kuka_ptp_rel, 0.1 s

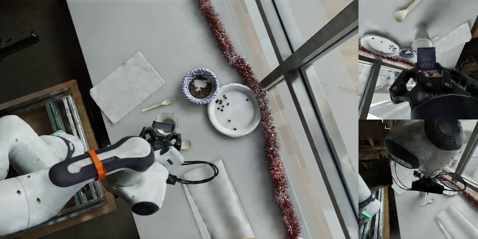R joints 22 -25 -50 -154 36 134 -109, 413 -54 208, 33 62 -71, -86 51 5, 63. Camera 439 -155 1255, 3 10 -99, 94 -34 0

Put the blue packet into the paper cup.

PTP_REL {A1 1.01, A2 0.28, A3 -0.85, A4 0.15, A5 1.07, A6 -0.03, A7 -1.32}
GRIP(52.9)
